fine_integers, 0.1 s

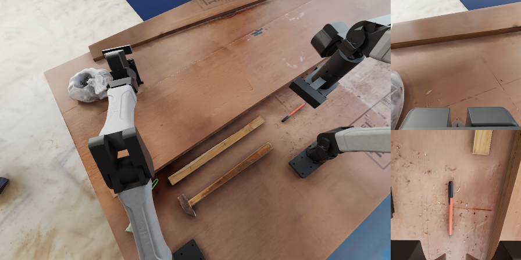R 177 -395 93, 0 -1 -100, 100 6 0, 28. L 656 85 -4, 78 -26 -56, -31 -95 1, 0. Camera 120 132 584, 31 -21 -93, -56 -83 0
17676,-39468,9291,21544,22846,-100,2847,65639,8454,-373,26173,-4159,13802,0

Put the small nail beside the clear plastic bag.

17678,-39465,9270,21543,22851,-102,3044,65754,8718,-201,26206,-4099,13818,0
